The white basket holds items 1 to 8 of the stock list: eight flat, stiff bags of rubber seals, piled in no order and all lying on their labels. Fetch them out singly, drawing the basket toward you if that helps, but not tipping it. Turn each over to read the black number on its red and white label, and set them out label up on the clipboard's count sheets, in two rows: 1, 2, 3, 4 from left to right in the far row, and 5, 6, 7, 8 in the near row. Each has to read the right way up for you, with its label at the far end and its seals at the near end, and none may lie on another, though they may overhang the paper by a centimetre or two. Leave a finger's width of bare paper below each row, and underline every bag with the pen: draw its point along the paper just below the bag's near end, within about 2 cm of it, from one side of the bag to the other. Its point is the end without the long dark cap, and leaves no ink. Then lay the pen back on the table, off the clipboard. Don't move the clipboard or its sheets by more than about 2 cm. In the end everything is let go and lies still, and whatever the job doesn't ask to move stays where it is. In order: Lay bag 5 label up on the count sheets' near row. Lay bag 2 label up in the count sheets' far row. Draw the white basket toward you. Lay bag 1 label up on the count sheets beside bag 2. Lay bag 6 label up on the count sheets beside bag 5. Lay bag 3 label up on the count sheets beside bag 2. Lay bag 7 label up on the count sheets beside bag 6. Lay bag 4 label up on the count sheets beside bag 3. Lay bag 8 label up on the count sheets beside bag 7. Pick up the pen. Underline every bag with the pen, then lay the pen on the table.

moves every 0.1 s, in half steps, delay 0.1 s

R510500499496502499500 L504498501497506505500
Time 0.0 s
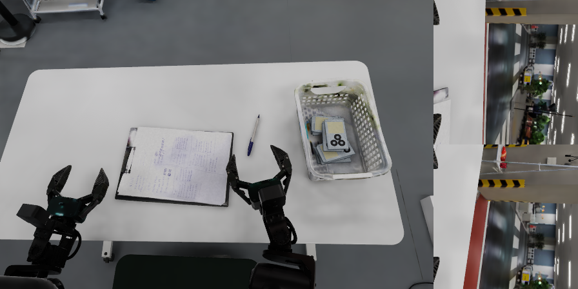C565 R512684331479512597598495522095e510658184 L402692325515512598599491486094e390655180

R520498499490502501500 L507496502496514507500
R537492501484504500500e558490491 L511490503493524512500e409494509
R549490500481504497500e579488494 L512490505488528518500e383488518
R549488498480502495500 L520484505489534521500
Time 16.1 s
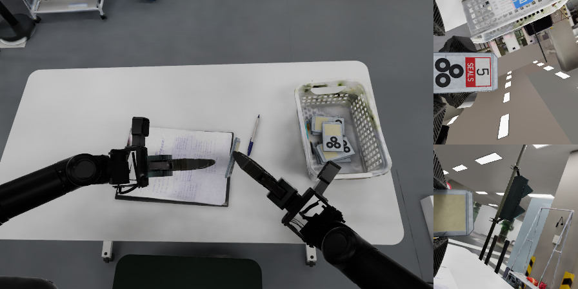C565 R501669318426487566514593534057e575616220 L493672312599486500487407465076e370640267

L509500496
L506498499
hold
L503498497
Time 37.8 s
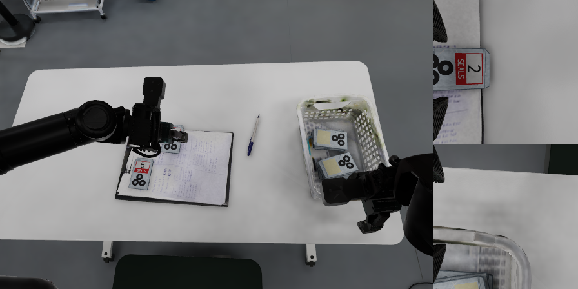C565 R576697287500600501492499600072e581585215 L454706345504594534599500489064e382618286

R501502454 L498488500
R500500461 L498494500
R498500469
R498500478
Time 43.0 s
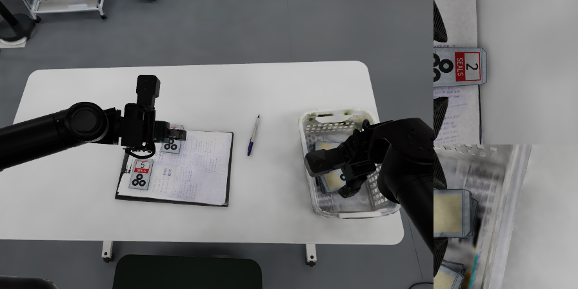C565 R569706309494600496476502597057e576608233 L455701345510592538599494486064e376617284

R487436505495508520490 L519480477510510481500
R483438506493508522490 L520478472512512481500
R478432504490510527490 L526472473514514476500
R484446508495510520490 L517482477510510481500
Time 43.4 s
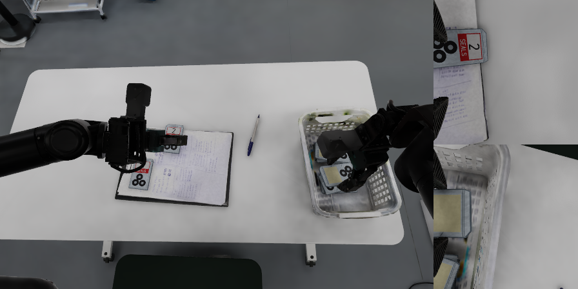C565 R564691309474596490482505598057e576606233 L460695340530584545595479476064e365619279

R473452507493508522490 L518480475510510481500
R457448501489510528490 L524470473514512476500
R469458506493508520490 L515482478510508483500
R462466504495508520490 L516484475508508483500
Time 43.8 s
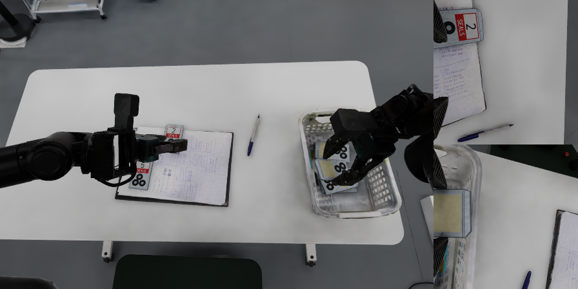C565 R558682309459590486487509599057e576606235 L463691336544575549589469467064e357621274

R444464500490510525490 L525474475512512476500
R452470500491506521490 L515482478510510481500
R449472501493506522490 L514482476510510483500
R440464501492510527490 L522474474513512478500
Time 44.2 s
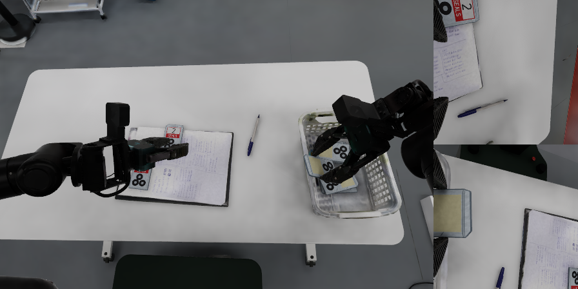C565 R548676309443581484492513599057e575607236 L468685332558563551581460458064e351623270

R452470498493506520490 L516484473510510481500
R452470498491506521490 L516486473510510481500
R440464499489508528490 L520478472513512478500
R450472496491506523490 L516486473510508483500
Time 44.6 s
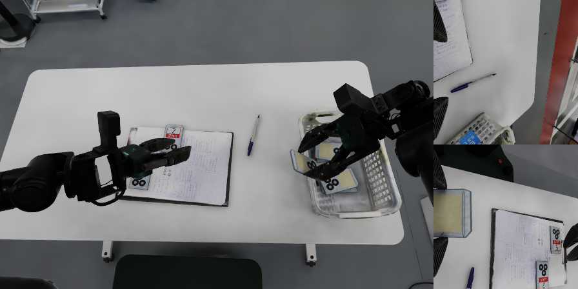C565 R538671309431571483495518598057e575607236 L471680328569550552572453449064e348624266

R450472496493506520490e502490500 L516486473510508483500
R442464498490510525490e504490499 L522478472513512478500
R456472497491506521490 L514486476508510483500
R454472497491506521490 L512488476508510483512
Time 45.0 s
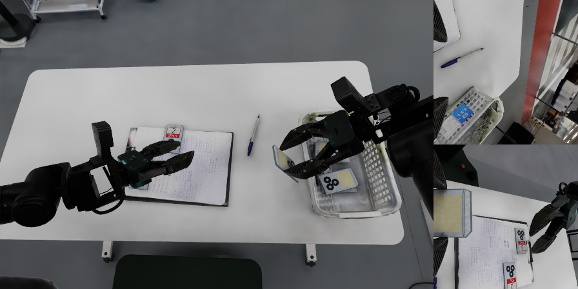C565 R527665308419556484497524597057e575607236 L475675323579535550561449439064e346627262

R441466496490510525490 L517478477513512478512
R450472496493506520490 L513488478510508483510
R453472493491506521490 L515488478510508483505
R444464498490510527490 L522478474512512476500
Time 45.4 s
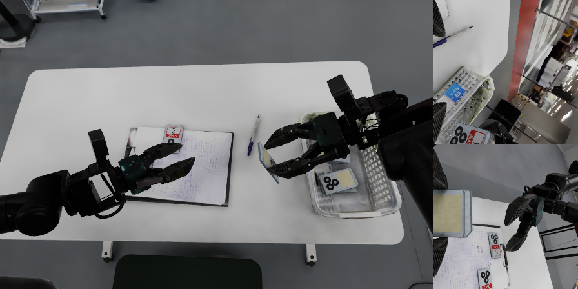C565 R517659308410542485498530595057e575607235 L478670319586520546549447431075e346630259

R453472495491506521490 L517488477508510482500
R455472495491506521490 L517490477508510483500
R442462498490510527490 L520476474513512478500
R451472494491506521490 L517484477510510483500
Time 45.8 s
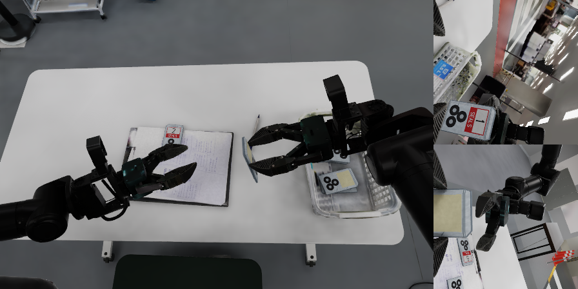C565 R504652308403522490499537593057e575609234 L482663314592500539533447422076e349634257

R453474493493506520490 L517488479510508483500
R450468498491508523490 L519480477512510481500
R451472494491506523490 L519484477510510481500
R472484495497502511490 L510494489506504490500
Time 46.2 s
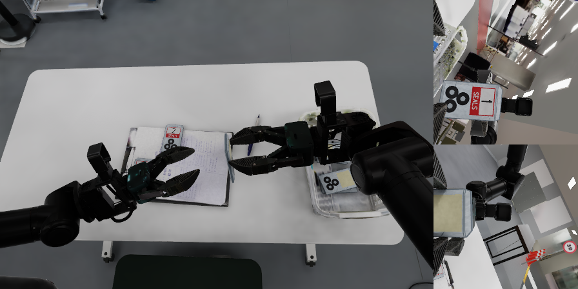C565 R496647308401509494498541591057e575610233 L485660310594487533522449417076e352638257

R489494497 L512492489508506490500
R498496500 L514482484511508485500
L516484483509508485500
L513490484507506488500
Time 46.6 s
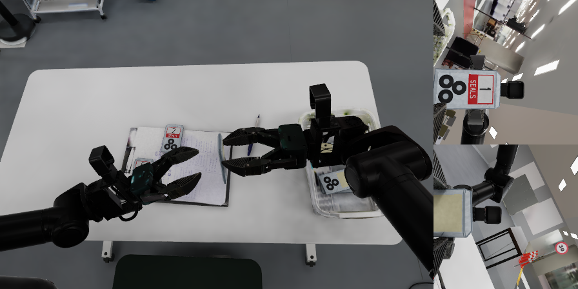C565 R494646307400505494497542590057e575611233 L488656307593475526512453413076e357642256

L510490489506504490500
L510492489504504491500
L508490492504504491500
L508492492504504493500
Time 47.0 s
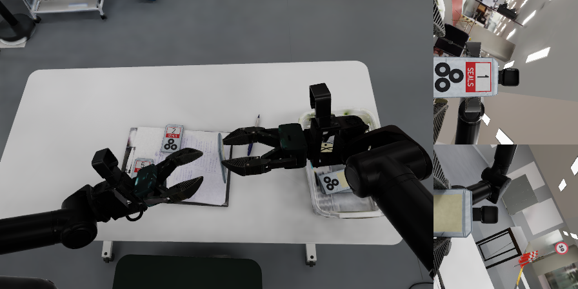C565 R494646307400506494497542591057e575611233 L489654305592468522506456411076e360644256

L508492492506504492500
L507496494505502495500
L503502497
hold
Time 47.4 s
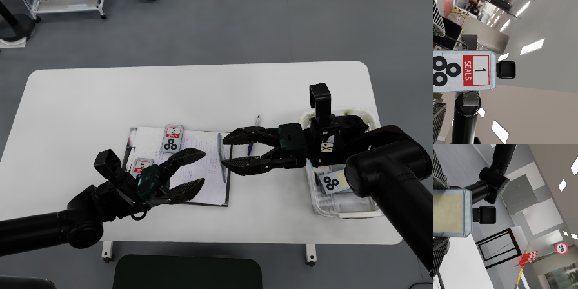C565 R494646307400506494497542591057e575611233 L490653304591464520503458409076e363646256

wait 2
L517492502
L530486505
L534482506498500500500
L531484507
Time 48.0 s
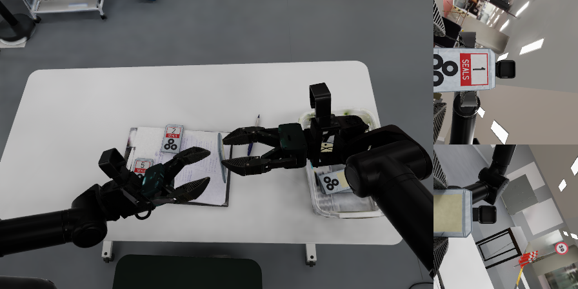C565 R494646307400506494497542591057e575611233 L494652304591465520504458409076e364646257

L521486503
L515490500
L506496500500500500466
L502498500500500500466
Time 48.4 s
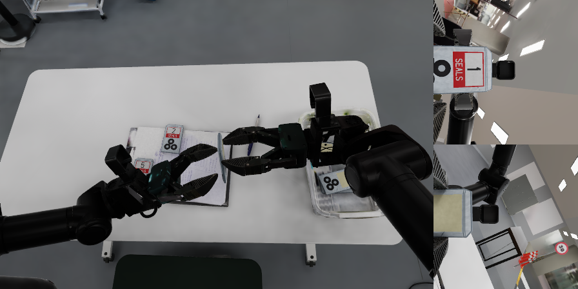C565 R494646307400506494497542591057e575611233 L497650305591465521504457410074e367646258

L500500500500500500472
L502500500500500500486
L502500500500500500486
L502498500500500500486
R500500500498500500516
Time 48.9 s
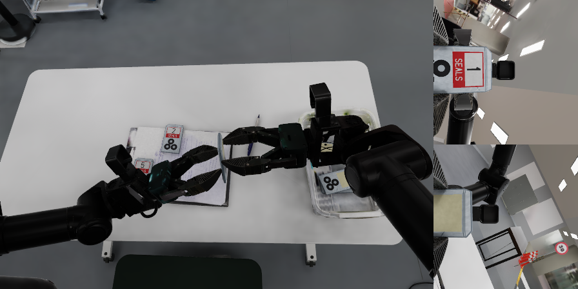C565 R494646307400506494497542591057e575611233 L497650305591465521504457410057e367646259

R500500500498500500516
R500500500500500502513
R502500500500500502506
hold
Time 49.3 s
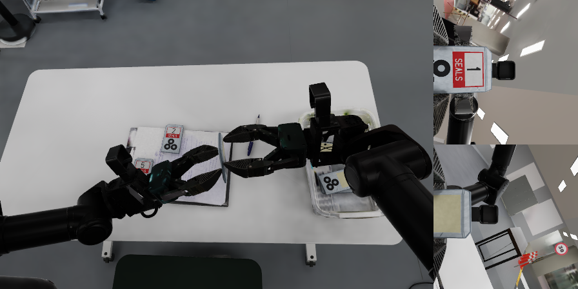C565 R494646307400505494497542591071e575611233 L498650305591465521504457410057e367646259

hold
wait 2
R521506503500500494500 L482512503497498505490
R541512506503498487500 L465524507494496510490
R560524516504498476500 L453536518490490519490
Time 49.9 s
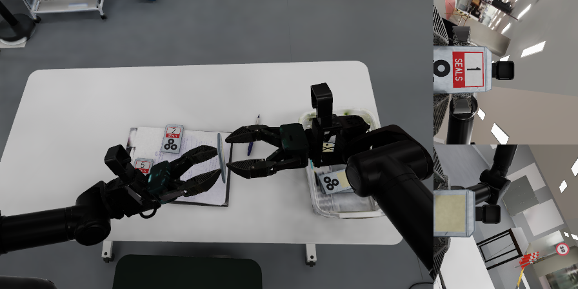C565 R497647307401509493497542591071e575610233 L495651306592468523507456411057e363644258

R566530522507498469500 L455538524486488524490
R550522518506500476500 L467524515490492517490
R548522519506498476500 L468524519488490518490
R556534519507496469500 L465534523484488525490
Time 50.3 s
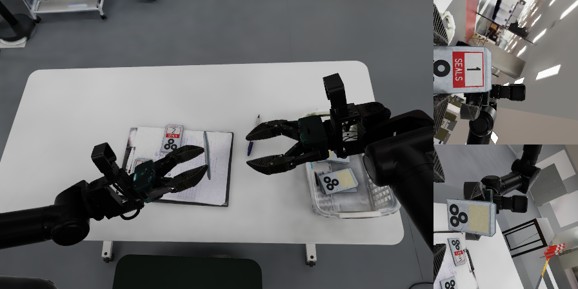C565 R508654310404528491503539592071e575608234 L488658310593484532521450416057e354639257

R540520519505498478500 L470522520490492517490
R539522515505498478500 L472520520492492517490
R550534516505496470500 L467534523486488524490
R539522515505498478500 L470522520490490517490
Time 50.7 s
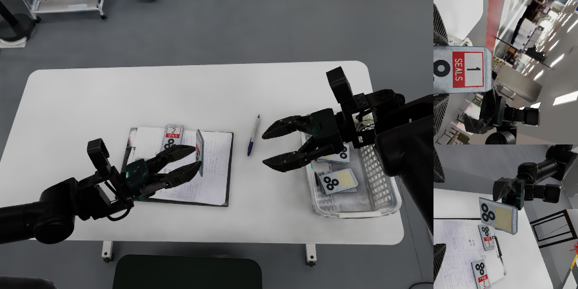C565 R517659313410543491507535593071e575607236 L482663314592500539533447422057e349635257

R537520517505498478500 L473518517490492517490
R552534518505496470500 L465534523486488524490
R539522517505498478500 L471520522492490517490
R539522515505498478500 L472518520490492517490
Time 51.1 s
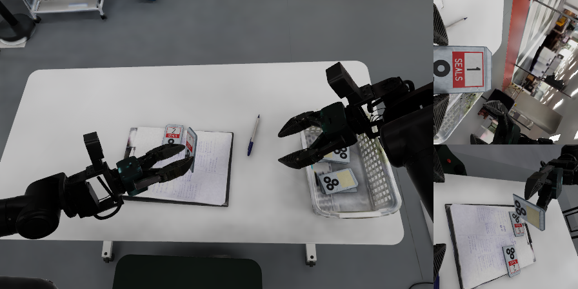C565 R526665316421560491512530595071e575606239 L476669319587517546547446430057e344629258

R552534518505496470500 L463532526485488522490
R539522515505498478500 L471516524492490517490
R537522515505498480500 L472518522490490517490
R554534517507496469500 L463532526486488524490
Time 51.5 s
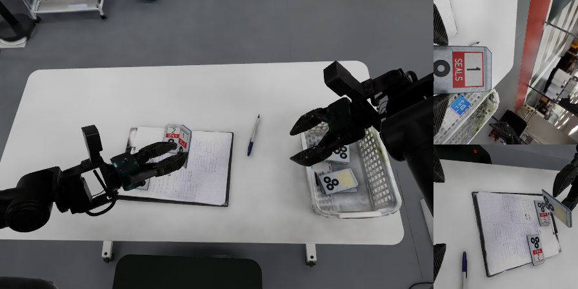C565 R536671319433573491515525596071e574606241 L471675323580534549559448439057e343625259

R539522515505496478500 L471518524492492517490
R535522516505496478500 L473516523492490517490
R553532520505496470500 L463532526486486524490
R537522515505498478500 L475518523492492517490
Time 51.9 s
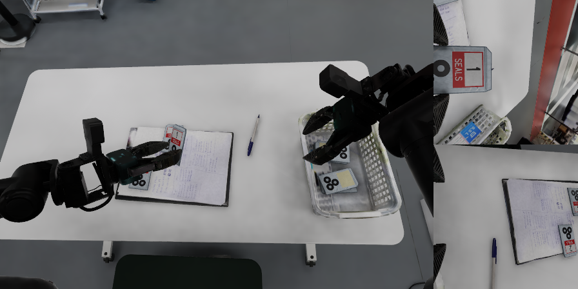C565 R546677322449586492516519597071e573606242 L463681327569551551572453449057e343622262

R537522515505498478500 L475516525491492515490
R554532517507496469500 L462534528485488522490
R537524515505498478500 L473520525490490517490
R536524513503498479500 L474516527492490517490
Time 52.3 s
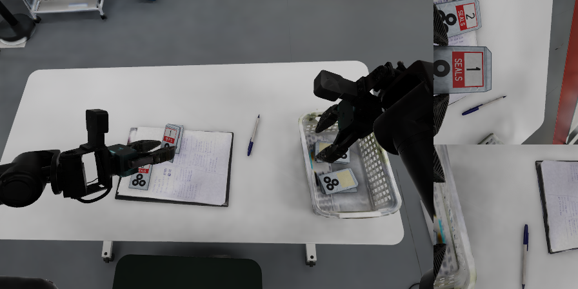C565 R553682324462592494517513598071e573606244 L459686331560561551579458456057e344620265

R553532520505496472500 L466530527486488524490
R537524515505496478500 L473520525490490517490
R538524513505496478500 L474518527492490517490
R553530520507496471500 L462534528488486524490
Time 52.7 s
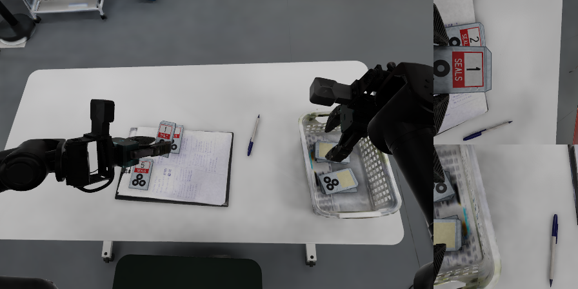C565 R562687327478598496516508598071e572607245 L453690335548572550587466465057e348618269

R536526513505498478500 L473522523490490517490
R527536510502498483500 L476520521491492515490
R532552512504498483500 L469528522488490519490
R527558510502498483500 L471526524488490519490
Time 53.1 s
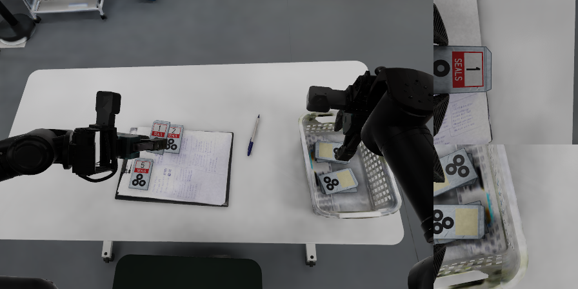C565 R570694330494600499516502599071e570608247 L448695339534582546593476474057e352617273

R515534502499498490500 L468526527488488519490
R502510501e499494504 L467528525488488519490
Re502490501 L471526522490490517490
R504498501 L481514513494494510490
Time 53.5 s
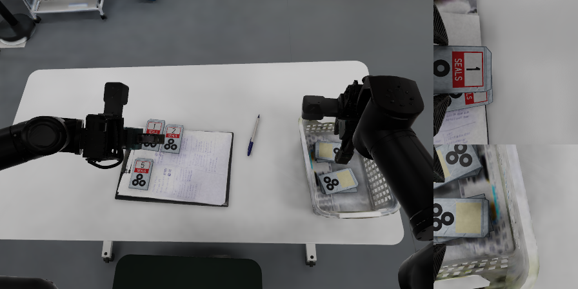C565 R572700331500600499514501599071e569610249 L442701344518590541598488483057e360616278

R504498501 L484512510494496510490
R504498501 L484516510492494510490
R504498501 L485514512494494510490
L482512511496496509490
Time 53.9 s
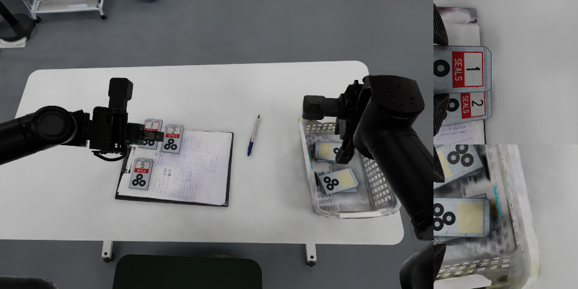C565 R572700331500600499514501599071e569609249 L439703346512592538599493486057e363616281

L485512508496496507490
L487512507496496507490
L485512508496496507490
L489508507495496505490
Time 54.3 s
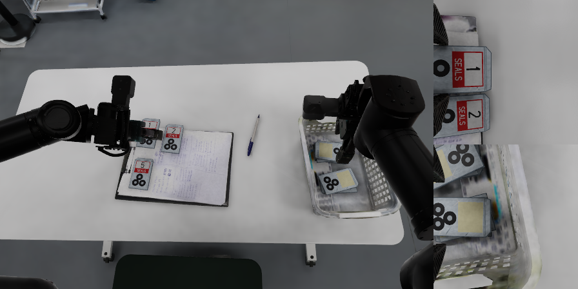C565 R573700331500600499514501599071e569609249 L437705347506593535599498488057e367615282

L493506504
L496504501
L496504499
L496502499
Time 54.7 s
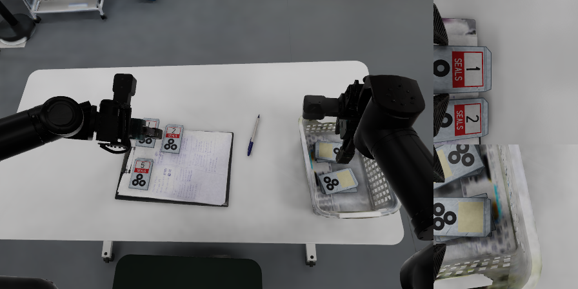C565 R573700331500600499514501599071e569609249 L436706348504594534599500490057e368615283

L496502499
L496502501
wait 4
R494518501
R487536505500502502500
R479550505 L500516500
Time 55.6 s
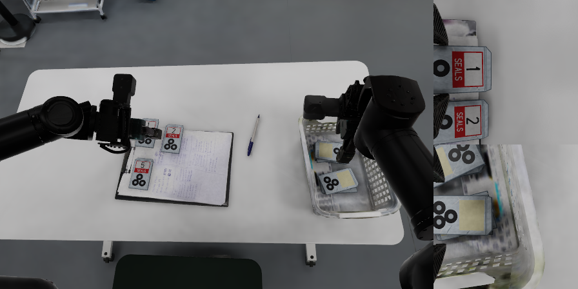C565 R573701332500600500515500599071e569610249 L436706348504594534599500490057e368615283

R479552505500502500500 L500530500
R483538504 L500536498
R488528501 L501534498
R492516500 L501522498
